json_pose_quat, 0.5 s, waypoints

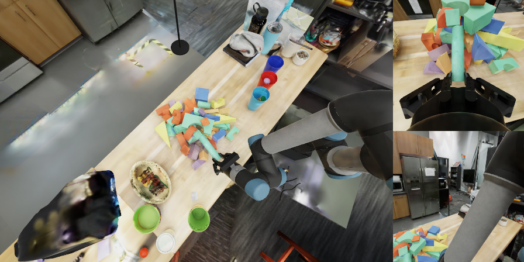R 370 316 56, 61 -26 -75, -39 -92 1, 28. Camera 407 477 917, 14 -26 -95, -88 -47 0
{"arm": {"position": [0.370, 0.316, 0.056], "rotation": [0.073, 0.917, -0.184, 0.347], "gripper": 0.028}}

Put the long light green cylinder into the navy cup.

{"arm": {"position": [0.339, 0.328, 0.071], "rotation": [0.059, 0.935, -0.187, 0.296], "gripper": 0.000}}
